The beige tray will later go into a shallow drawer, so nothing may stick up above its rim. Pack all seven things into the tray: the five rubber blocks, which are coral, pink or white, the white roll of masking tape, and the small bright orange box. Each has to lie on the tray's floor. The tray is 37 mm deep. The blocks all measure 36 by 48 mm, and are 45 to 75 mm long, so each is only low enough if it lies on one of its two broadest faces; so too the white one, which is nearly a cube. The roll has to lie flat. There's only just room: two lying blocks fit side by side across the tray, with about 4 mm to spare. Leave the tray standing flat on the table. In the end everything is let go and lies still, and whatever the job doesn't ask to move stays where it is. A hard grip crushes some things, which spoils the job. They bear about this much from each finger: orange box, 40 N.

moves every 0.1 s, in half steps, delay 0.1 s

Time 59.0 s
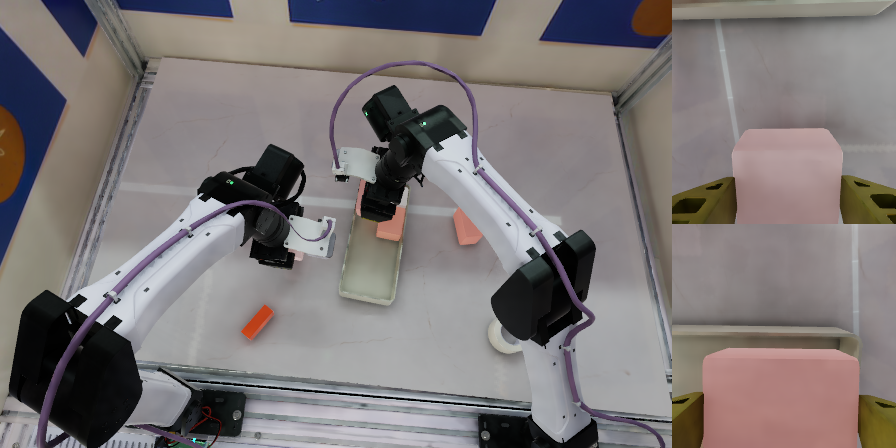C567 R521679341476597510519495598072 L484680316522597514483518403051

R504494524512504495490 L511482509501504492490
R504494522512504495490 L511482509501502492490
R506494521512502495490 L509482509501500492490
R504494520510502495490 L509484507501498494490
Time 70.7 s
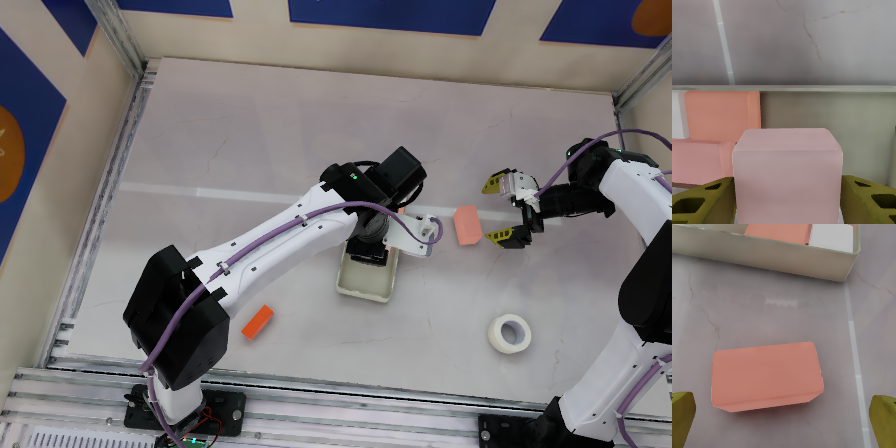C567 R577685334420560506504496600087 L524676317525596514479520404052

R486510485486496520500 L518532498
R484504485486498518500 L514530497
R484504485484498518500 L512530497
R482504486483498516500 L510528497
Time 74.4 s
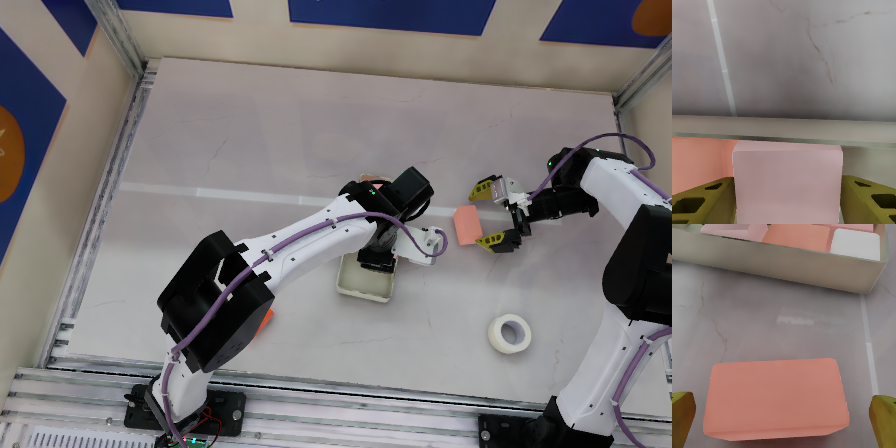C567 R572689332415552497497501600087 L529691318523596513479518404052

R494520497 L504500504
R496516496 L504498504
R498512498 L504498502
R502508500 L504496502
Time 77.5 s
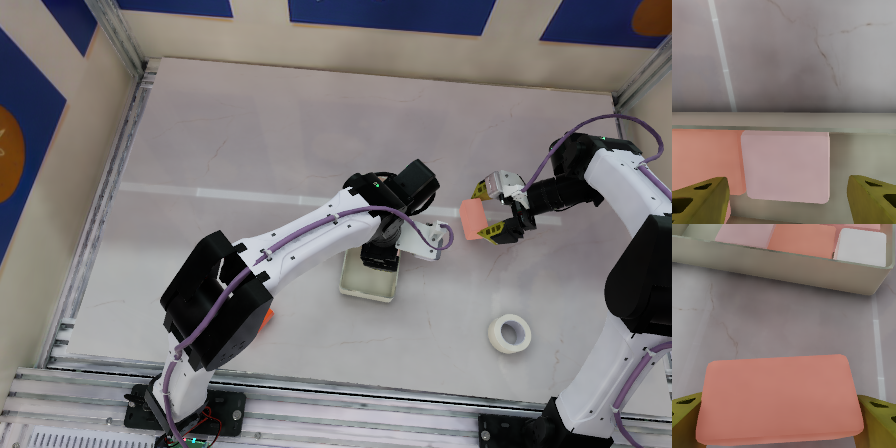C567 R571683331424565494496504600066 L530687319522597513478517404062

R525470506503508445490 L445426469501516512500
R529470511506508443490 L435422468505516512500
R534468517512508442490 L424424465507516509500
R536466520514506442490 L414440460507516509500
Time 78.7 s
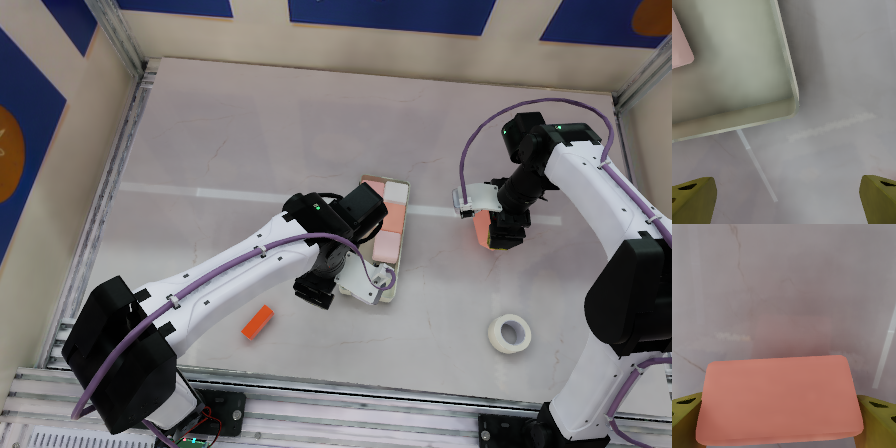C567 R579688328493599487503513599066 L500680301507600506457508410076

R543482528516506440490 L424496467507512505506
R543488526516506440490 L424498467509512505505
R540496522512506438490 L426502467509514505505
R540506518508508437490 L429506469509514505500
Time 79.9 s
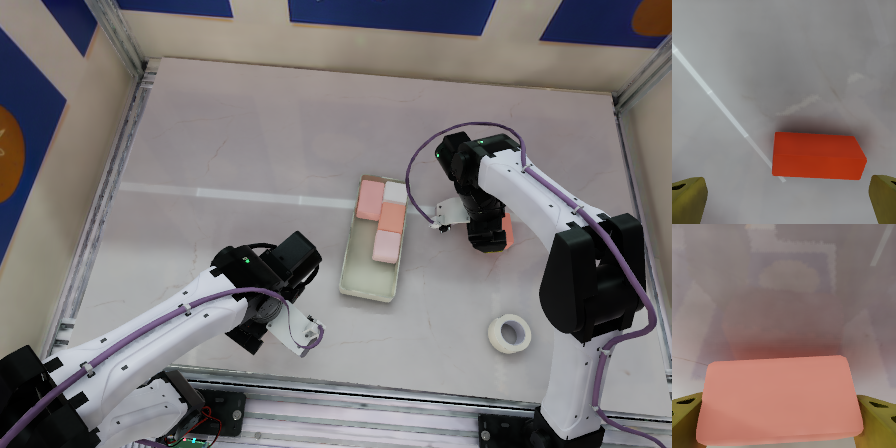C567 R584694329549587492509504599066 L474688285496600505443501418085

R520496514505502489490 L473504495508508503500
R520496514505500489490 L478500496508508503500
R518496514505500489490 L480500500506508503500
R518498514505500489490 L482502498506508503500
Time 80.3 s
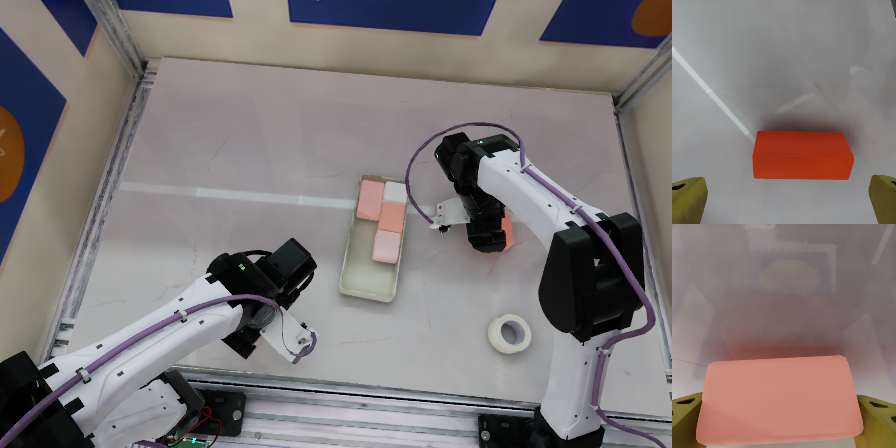C567 R584695329549587491510505599066 L471690284494600505440500420085

R520500514505500489490 L479506496507508505500
R520502514505500489490 L479504494507508505500
R518500514505500491490 L486500497506506503500
R518500514505500491490 L490496501506504501500
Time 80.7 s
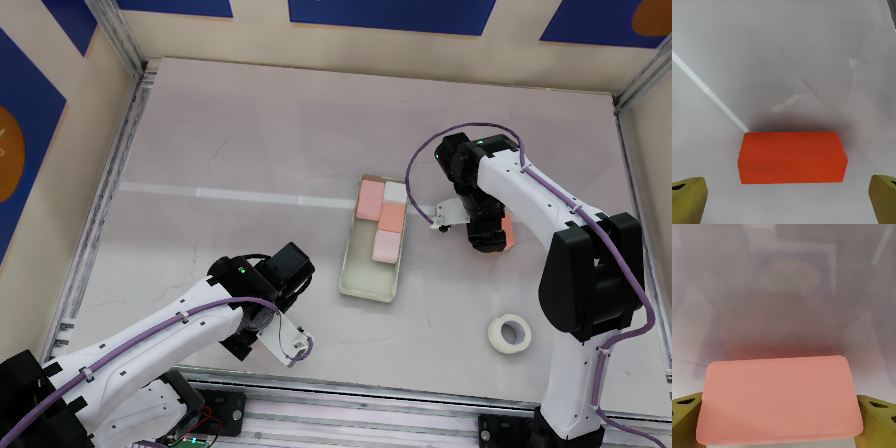C567 R584695329549587491510505599066 L469692283491599505438498421085

R518500514505500491490 L492494501506504499500
R518500514505500491490 L490494501506504499500
R513500513505500491490 L490494499506504499500
R509500511505500493490 L490494499506502499500
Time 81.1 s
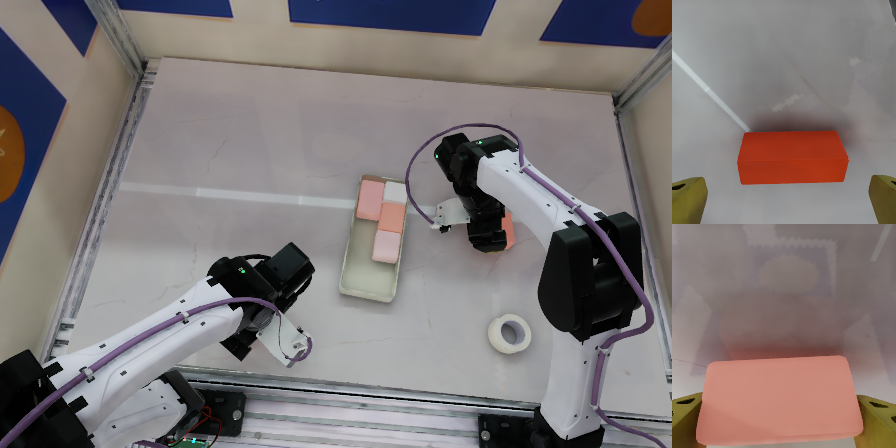C567 R585695330551586492509504599066 L469692283491599506437499422085

R507500509 L492494499
R505498506 L494496501
L496498498
hold
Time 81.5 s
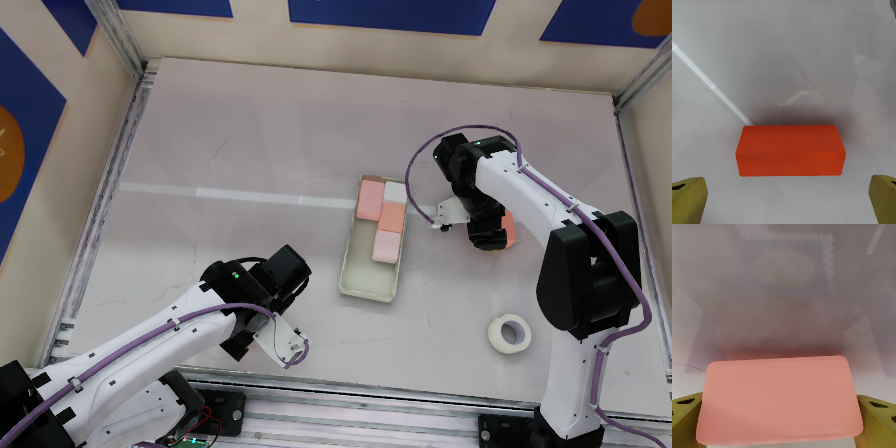C567 R586695331553584494509502600066 L468691283492599508437501423085

hold
hold
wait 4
R498498498500500502524 L498502498
R498498498500500502524 L498506498
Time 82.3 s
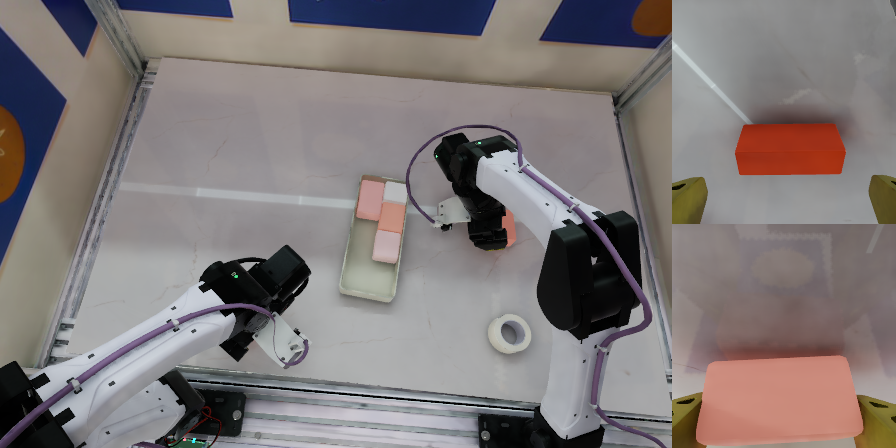C567 R586695331553584494509501600066 L468691283492599509437501423085

R498498498500500500517 L498508498
L498510500
R500474498 L502510502
R500456496 L505508506
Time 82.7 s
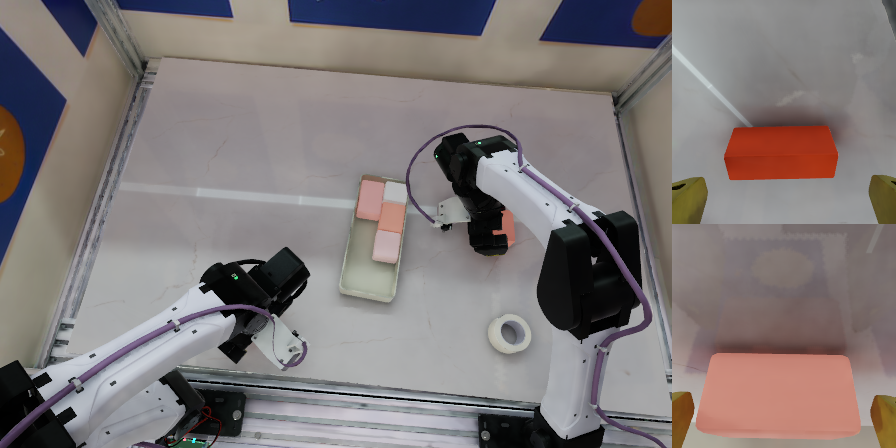C567 R586695331553584494510501600089 L467692282491599507437500423085

R500442496498500500500 L507508507
R502440498500500516500 L509508509
R504444498503500532500 L509510509
R505450493504500544500 L509512509
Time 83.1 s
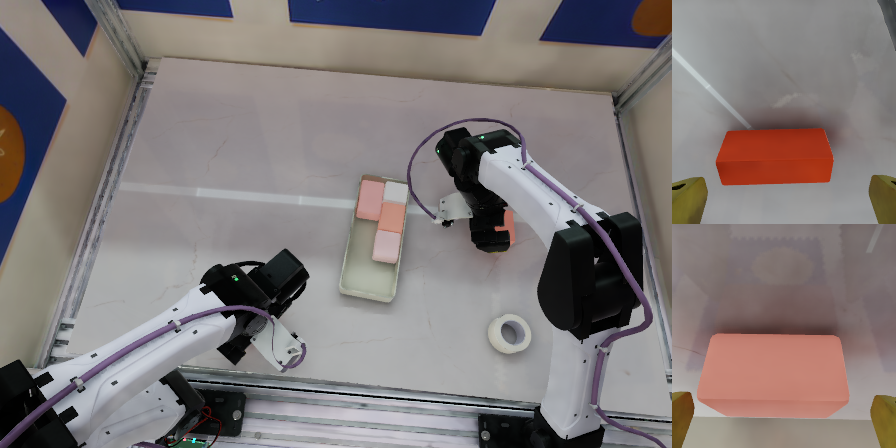C567 R586692332552585493510501599089 L467693282490599507437499423085

R499454494505496554500 L509512509
R490466497506492558500 L509514509
R480480502508490559500 L509514509
R476488504510488561500 L509514509
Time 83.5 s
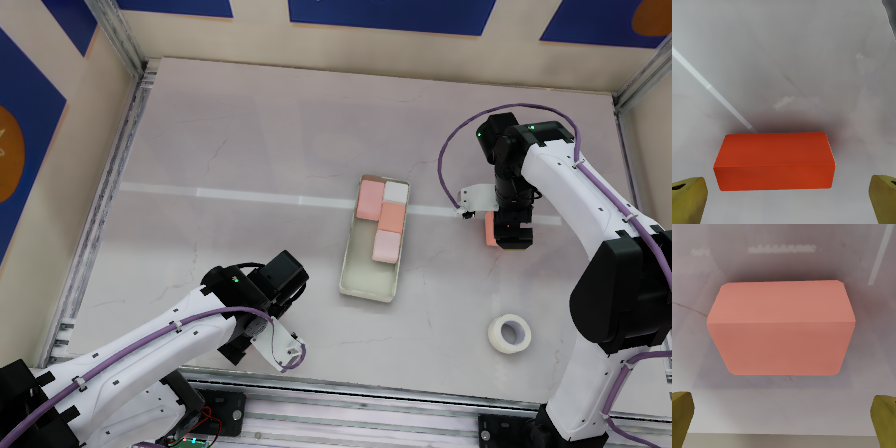C567 R591686330533594492514503599089 L467694282490599507437500423085

R475488507510488563500 L509514509
R475488511514488563500 L509512509
R473486515516488563500 L509512509
R469490515516488563500 L507512507
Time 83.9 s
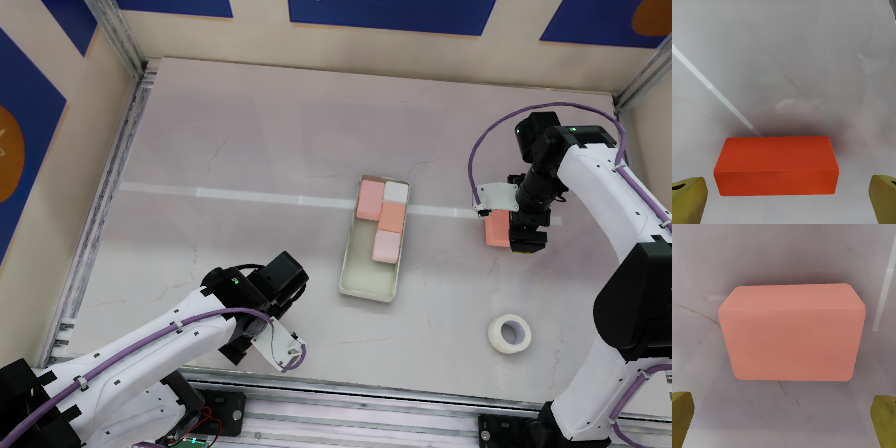C567 R593688329509599492515507599089 L467694282491599508437500423085

R463492516518488562500 L507514507
R463488516519488550500 L507512507
R463482516518488536500 L507510507
R464472520519488524500 L507510507
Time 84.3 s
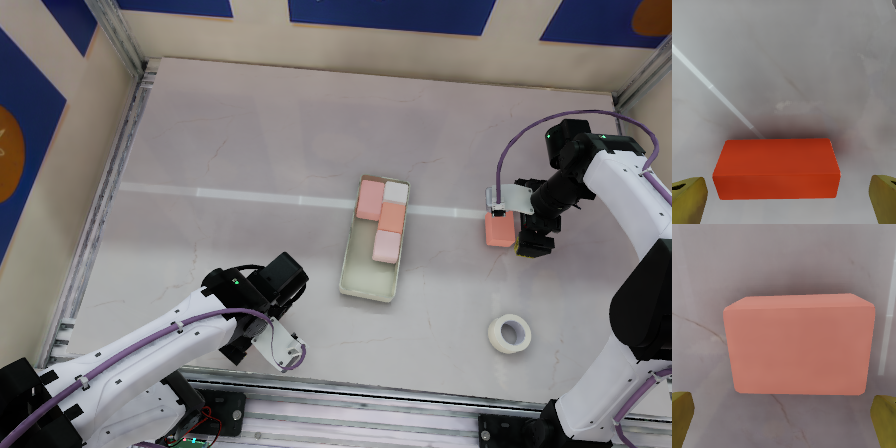C567 R594691328487599493514509599089 L467695282491599508437501423085

R468470519516488518500 L507510507
R472472517516490515500 L507508507
R474472517516492515500 L504504504
R479474514513494511500
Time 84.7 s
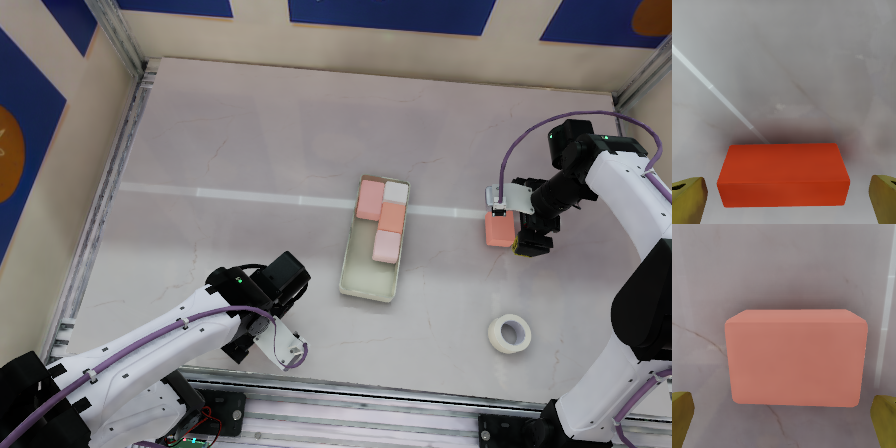C567 R592690329482598496511507599089 L468696283491599508437501423085

R485482510509496507500
R490494503503498506500
R496502500
hold
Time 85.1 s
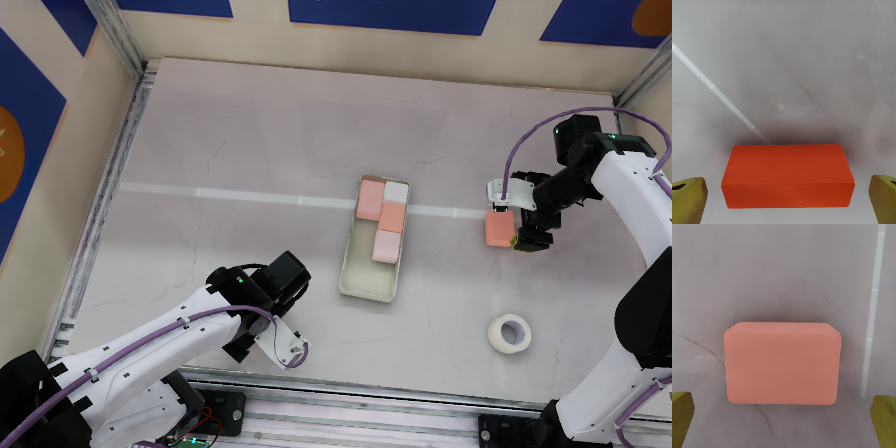C567 R590687331478598500509502600089 L468696283491599508437501423085

hold
R502504500
R502504500
R502504500
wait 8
R496502500 L500500500500500500495
R492502499 L500500500500500500495
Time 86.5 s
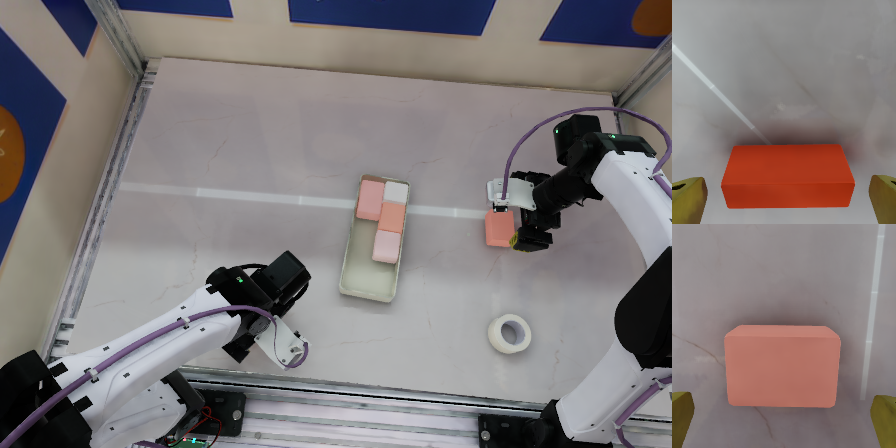C567 R589686331477597500509502600089 L468696283491599508437501423085

R490502499 L500500500500500500491
R488504499 L500500500500500500491
R488506499 L500500500500500500491
R490508499 L500500500500500500491
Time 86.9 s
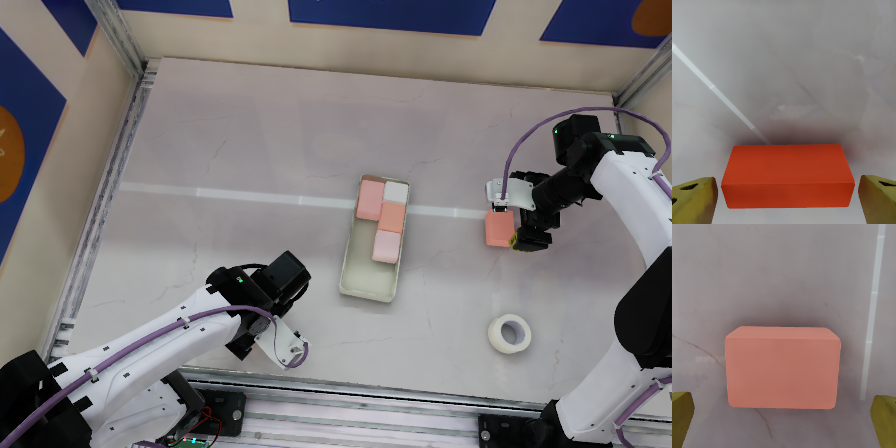C567 R589686331477597500508502600089 L468696283491599508437501423072

R492512499 L505470506502500500491
R494514499 L509442509504500498491
R494514499 L509440511504500496491
R494516497 L517424512502492498494
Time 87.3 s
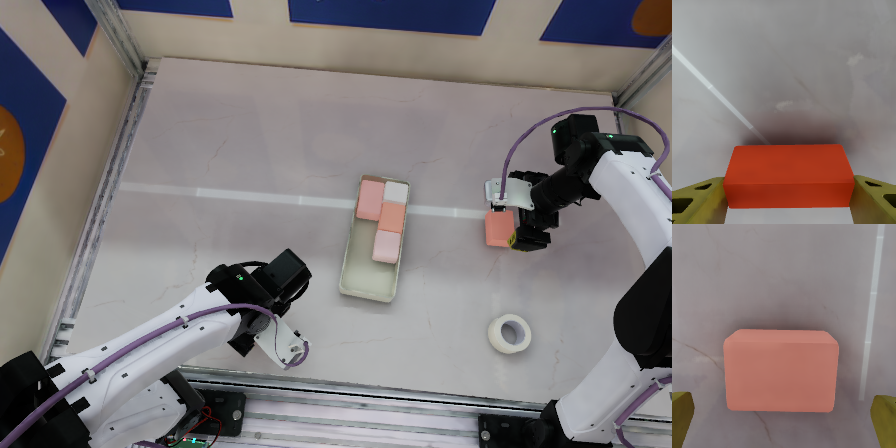C567 R589686331477597501508501600089 L468693283491599508437501423060

R493520495 L517414504494486503500
R493520495 L518410502490482505500
R493522495 L531422509489478507500
R493522495 L539440510485476510507
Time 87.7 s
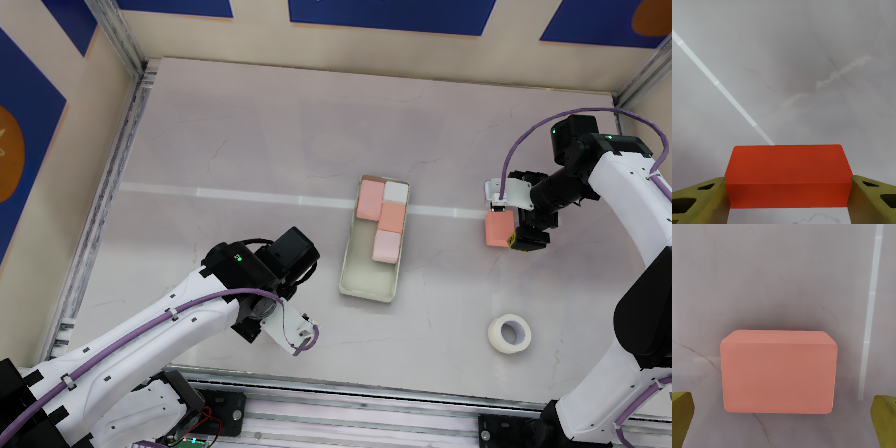C567 R589687331477597501508501600089 L472681288492599509440503420059

R493524495 L545448512485478510500
R493526493 L556454516487476507500
R493524495 L562460518487476507500
R493526493 L564466518486478505500
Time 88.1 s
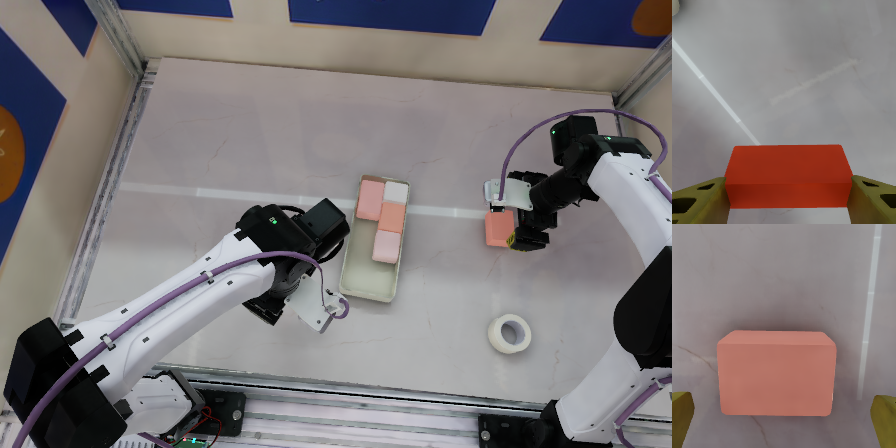C567 R589688332477597502508500600089 L481674293487599504447497415059

R493526493 L566478521488478503500
R493528493 L566482521490478503500
R493526493 L573486525490478503500
R493524493 L554490513492482501500
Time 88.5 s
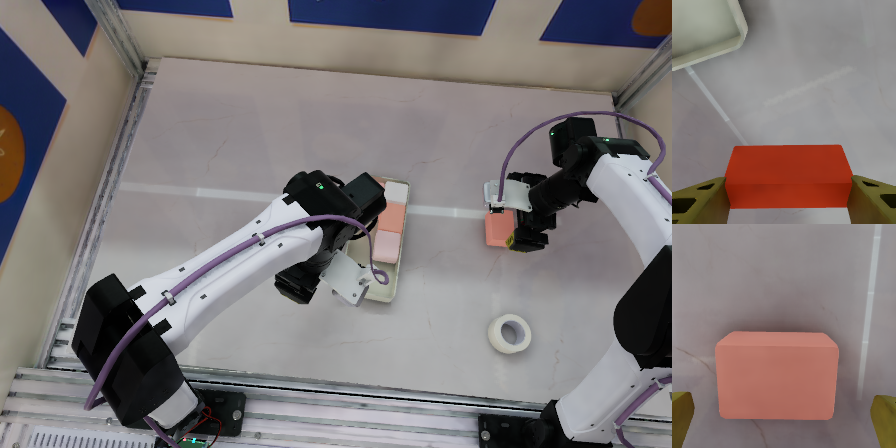C567 R589688332477597502508500600089 L492671300486599500455494411059

R493526493 L554498513490480501500
R493526493 L554504513490480503500
R493528493 L571508525490478501500
R493526493 L554510513492482501500
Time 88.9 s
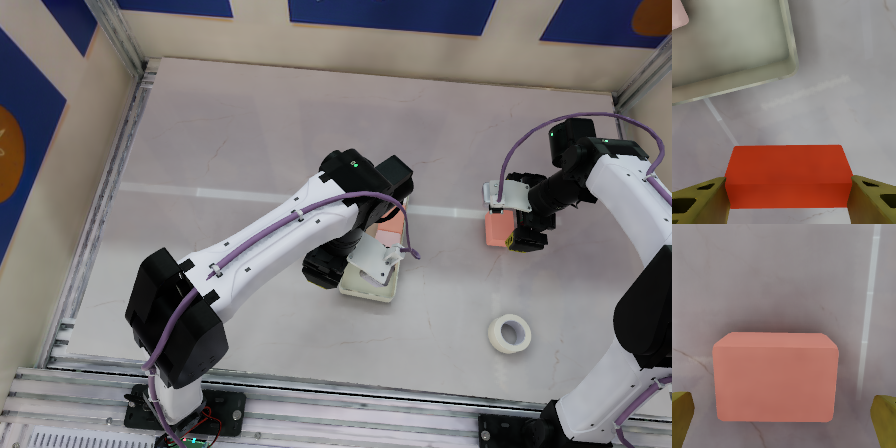C567 R589689332477597502508500600089 L502671306486599498462492408059

R493526493494500499500 L541516504490482503500
R493526493 L532518497488482503500
R493524493 L536522500490482503500
R493524493 L534526499490484503500
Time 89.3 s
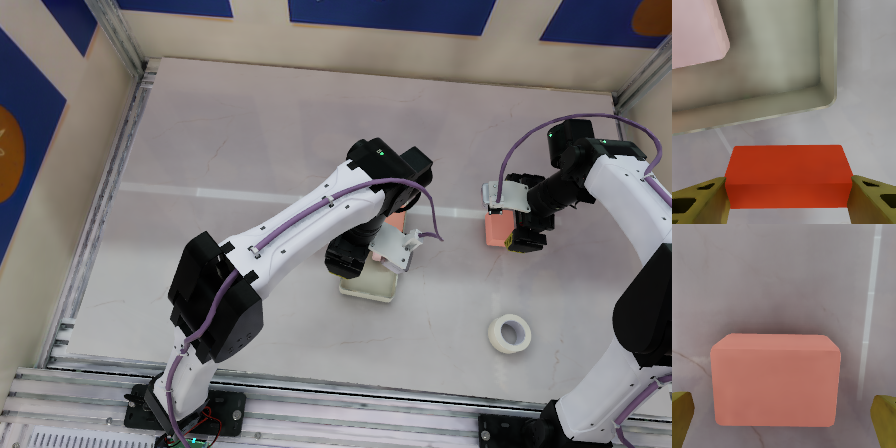C567 R589690332477597502508500600089 L509675310486599495468491406059

R493522493 L525518493490486503500
R495524492 L517514490492488501500
R495524490 L511512489492488501500
R495524490 L509514487492490501500
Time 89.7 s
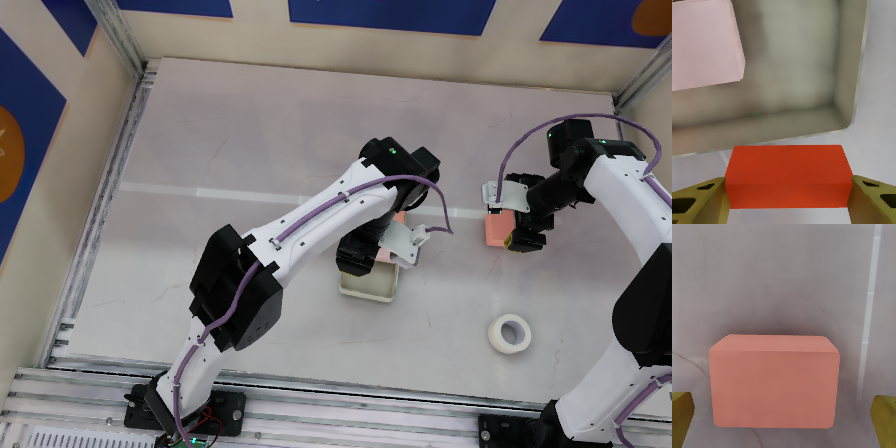C567 R588690332477597502508500600089 L512678312485599493473489404059

R495524490 L509520489492490501500
R495524490 L509524491492490501500
R495520492 L511528491494490501500
R498512496 L511524491494492501500
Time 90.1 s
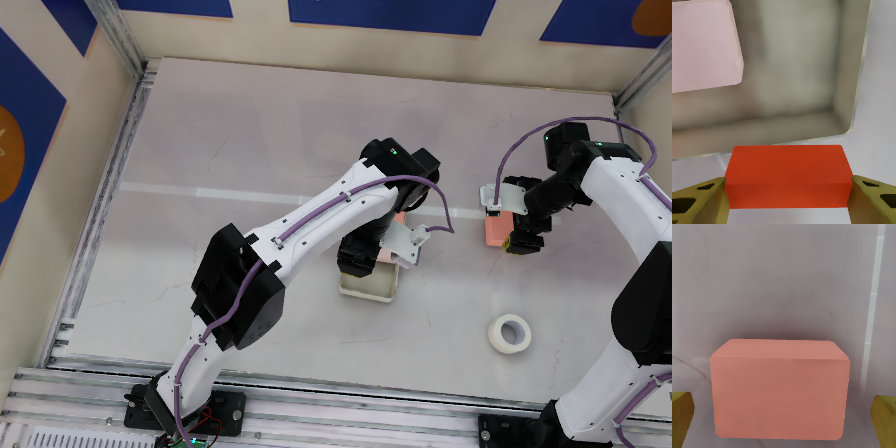C567 R588692331477597500508502600089 L512679311485598491476488404059

R500504500 L509522491494494501500
L509518493494494499500
L509516493496494498500
L509516493496494498500
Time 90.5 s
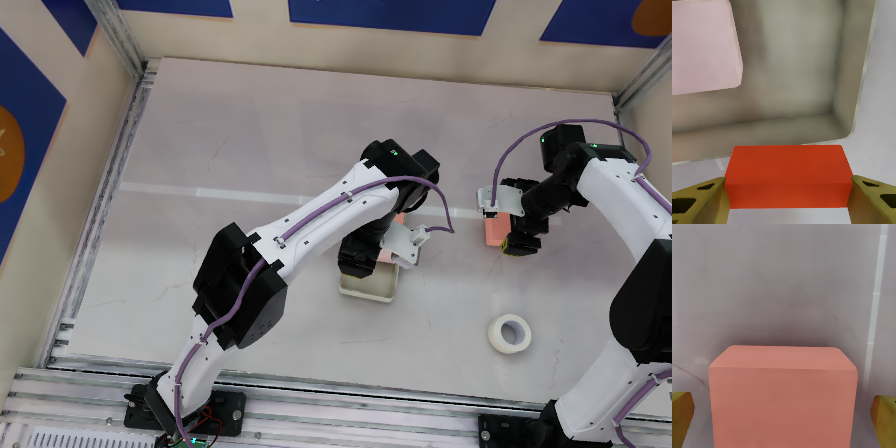C567 R587693331477597500508502600089 L512680311484598491477487404059

L509516491496496500500
L508512495
L506510495
L506504495
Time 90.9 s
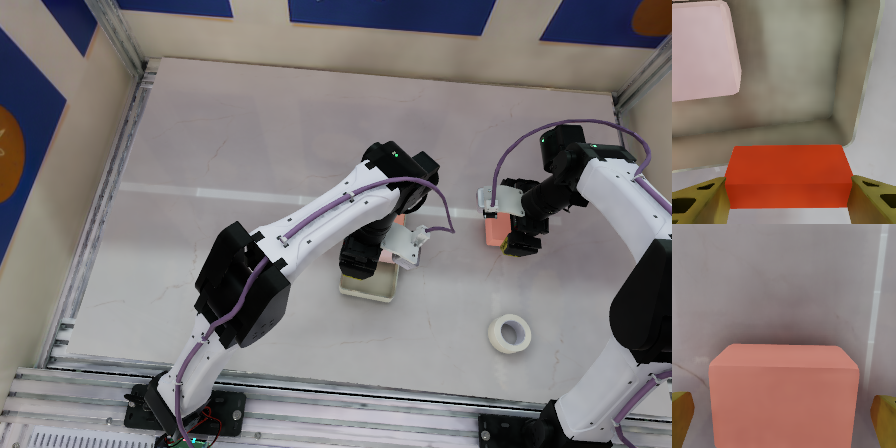C567 R588693331478598500508502600089 L512682311484598489479486403059

L504498498
L502498498
hold
hold
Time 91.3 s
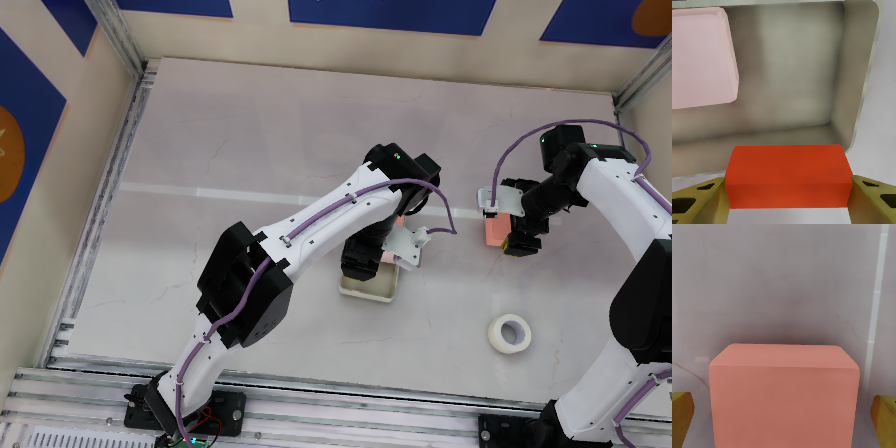C567 R588693331478598500508502600089 L513683310485598489479485403059

hold
R500498500500500500495 L504496498500498498500
R500498500500500500495 L508498495
R500498500500500500491 L508504497
R500498500500500500491 L506510497
R500498500500500500491 L504518500
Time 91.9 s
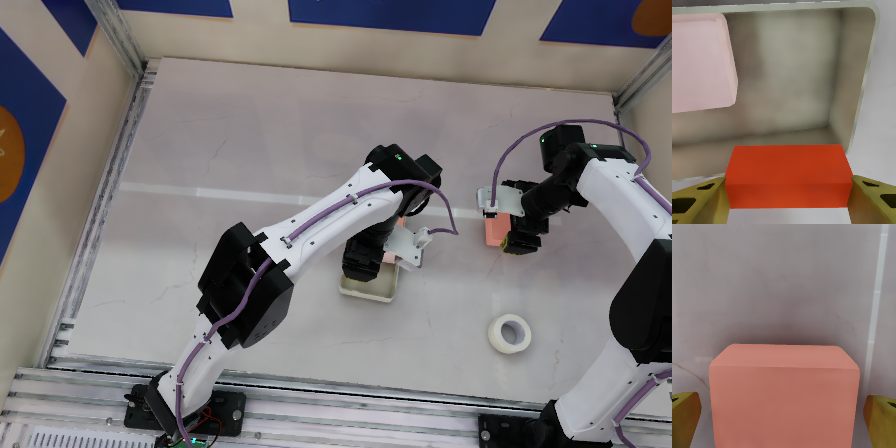C567 R588693331478598500508502600079 L514683310485598488479486403059

R500498500500500500491 L502524500
R500482502502500500491 L500526502500498500500
R500466504502500500491 L496528504
R500450502502500500491 L494530505
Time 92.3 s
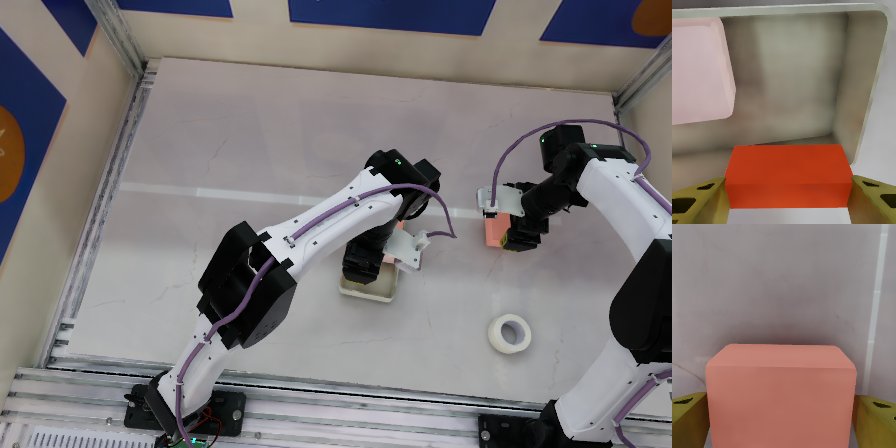C567 R588693331478598500508502600068 L514686310485598488480485403059

R500436500500500500491 L492528505
R498428498506504495491 L495522507
R495428494507508489495 L497518506
R495436492507506491495 L499508508
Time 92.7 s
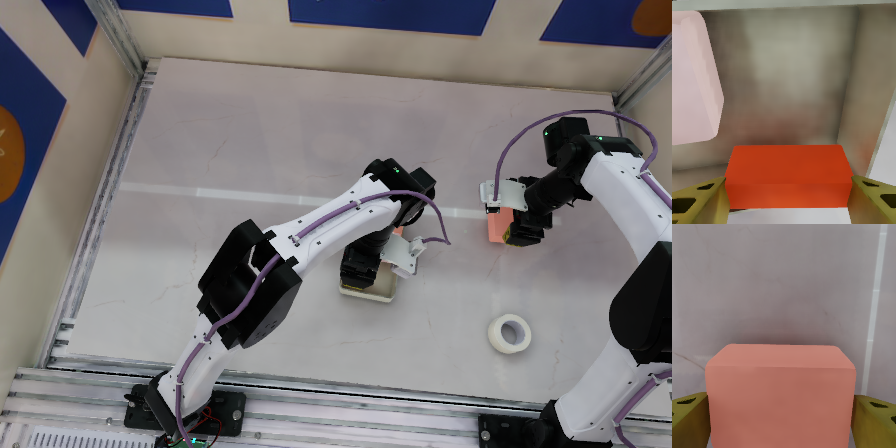C567 R588689331479598500509502600066 L513691309484598487480484403059

R496432496511508491495 L497504508
R500434500513508491506 L497500508
R502436502515508490500 L495500507
R500438502513508491500 L495498507502498498500
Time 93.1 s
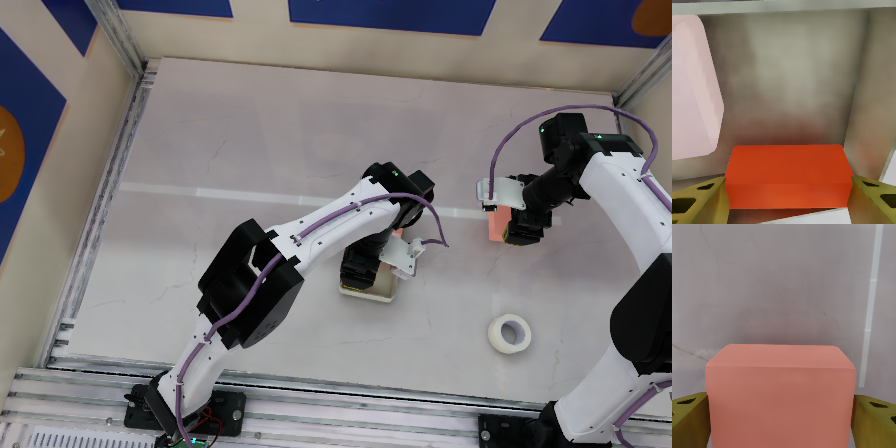C567 R586685331484599502511500599066 L513693309484598488480484403059

R498444502515510486500 L495498507
R496450500518512484500 L495498507
R496450500520514482500 L493496507
R496454500522516480500 L493496509
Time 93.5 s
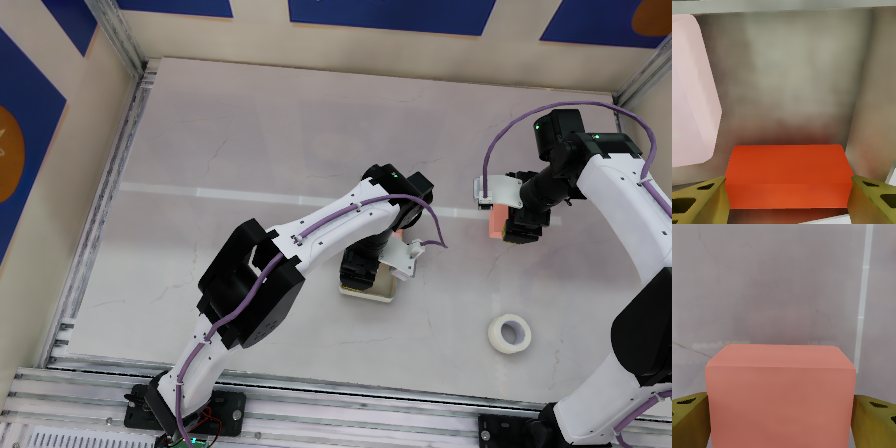C567 R585682330490599505514496599066 L513694309484598488480484403059

R503460510520514484500 L493496507
R508466515519510490500 L493494507
R512470517516508494500 L493494507
R512470515516506496500 L493494507
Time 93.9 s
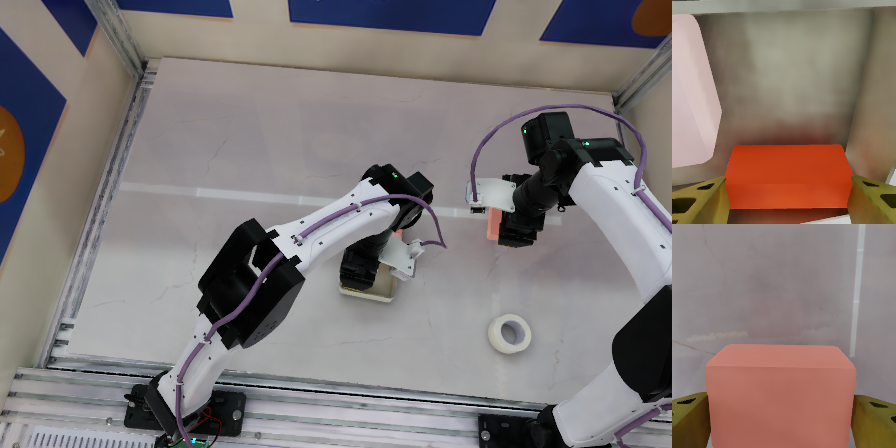C567 R583680329497600508518493598066 L513694309484598488480484403059

R509470513514504499500 L493494507
R507470513514502499500 L495494507
R505472512512502499500 L495494507
R505480510510502499500 L495494507
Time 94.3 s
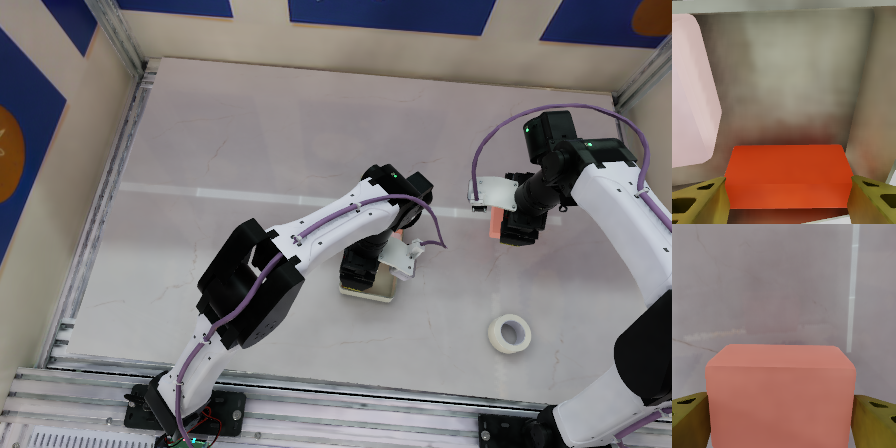C567 R584678329498599511519489598066 L513694309485598488480485403059

R505490506 L495494507
R502498504 L495496507
L495496507
L497496506
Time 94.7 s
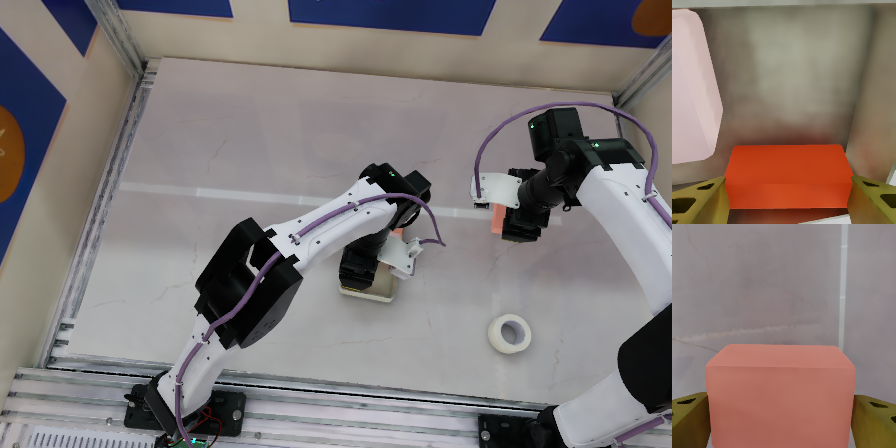C567 R584676330499599515519486597066 L512694309486598487481484403059

L496496504
L496496504
L498496502
R500502500498500500490 L498494502
L498492502
L498492502
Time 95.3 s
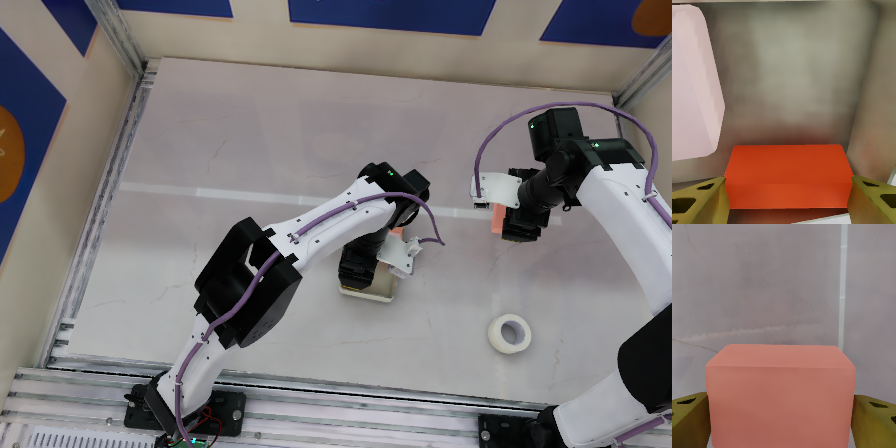C567 R584676330499599515519486597066 L512694309486598487481484403059

L498492502
L498494502502500500514
L500494498500502500513
L502492496500502500507
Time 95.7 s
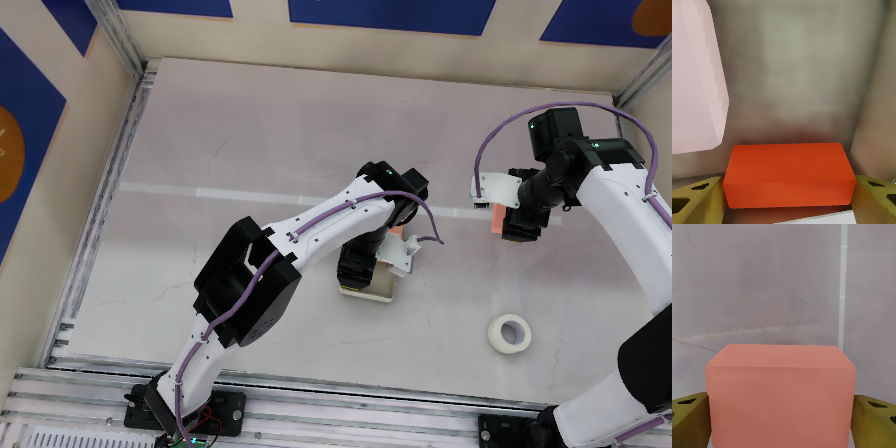C567 R584676330499599515519486597065 L512694310485598487481485403067

L504492498
L504492498
L504492498
L504492498
L502494498
L493464493498500502500
L487436487494500505500
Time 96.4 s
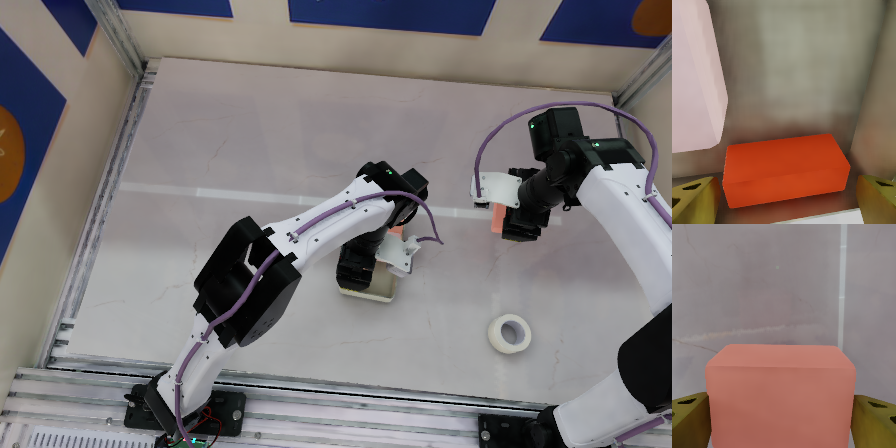C567 R584676331499599515519485597065 L511694310485598487482485403071

L487436487494500505500
R481502506 L485424493500498500500
R463502514500500502490 L484422498502494498500
R457502514 L486430501504492496500
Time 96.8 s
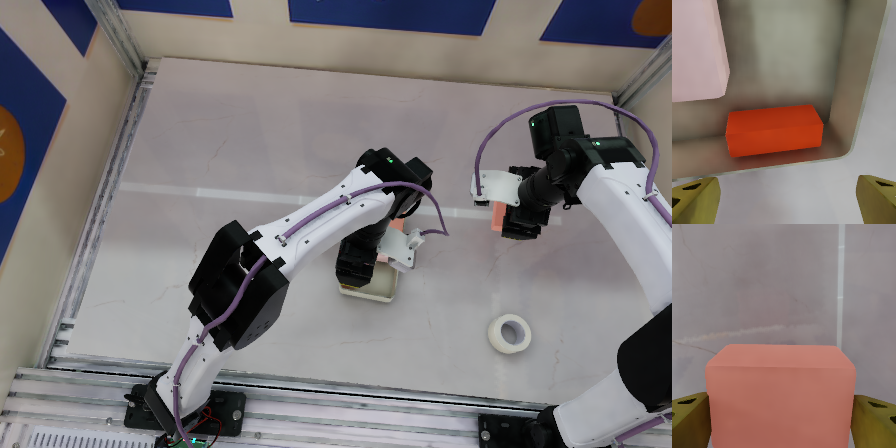C567 R584675332499599516520484597065 L511684309485598488481485403071

R439500508 L460440504504488496500
R426494505496500500490 L432456503502486496500
R420492502494500501490 L416466500500484498500
R417490496492502501490 L411478499500486500500
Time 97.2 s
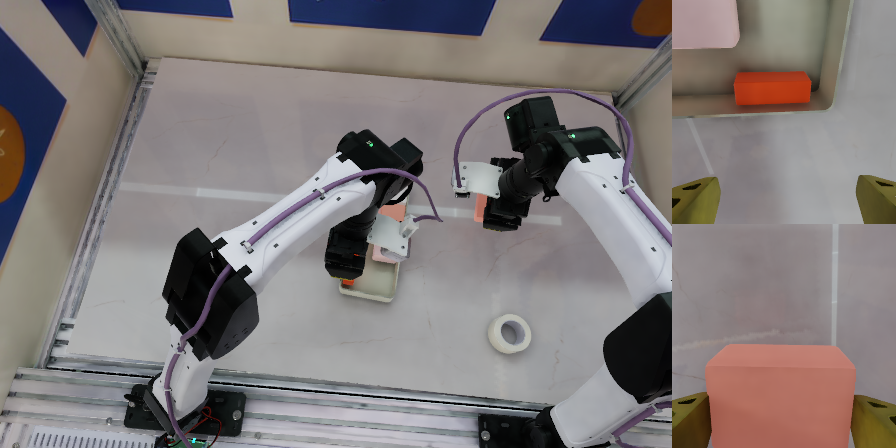C567 R574673336498598518518482597065 L505672310490599491486489402071

R418492488490504499490 L415488498500490498500
R422492486488504499490 L419496498500492498500
R420494482490504497490 L420498504502494498500
R419496478490504497490 L421498510504494496500
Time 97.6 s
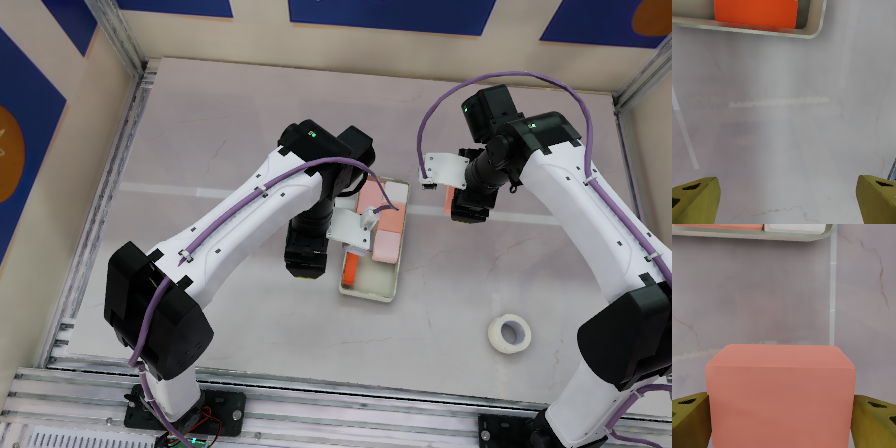C567 R559670338496598519517482597065 L490667309491599490493489401071

R421500474490504497490 L423500512504496496500
R421504472490504497490 L423502512504496496500
R423508470490504497490 L423502512506496495500
R425512469491506495490 L423504510506496495500
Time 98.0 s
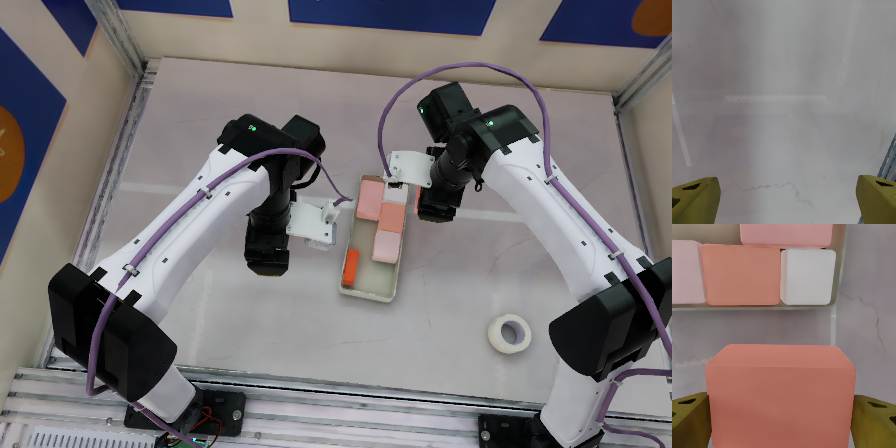C567 R544668336495598518517483597065 L476664309494599490498490401071

R424520467491506495490 L421506510506496495500
R424528465493504495490 L421506512504496496500
R428530465494504497490 L423510512504496496500
R455524474494504497490 L451512511
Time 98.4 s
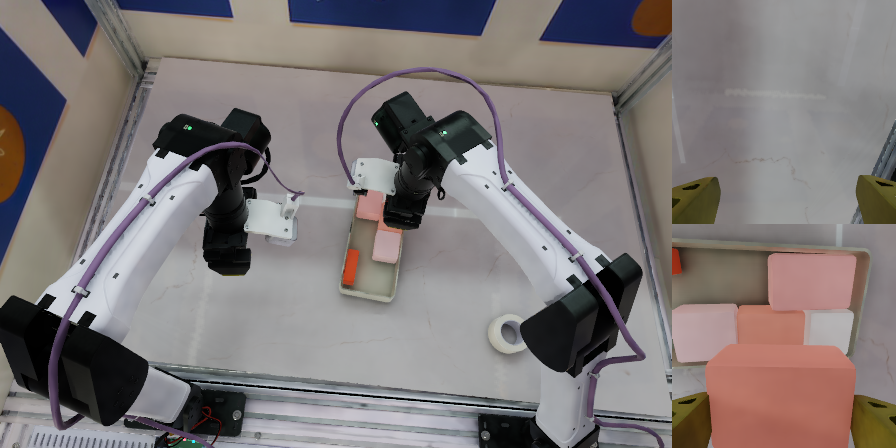C567 R532669334495598517517484597065 L463662308496600492503492400071

R464524480496506496490 L459516510502502498500
R470526481496506496490 L463516510504502498500
R470530479498504496490 L459518510502498496500
R464530480 L461514510504496496500
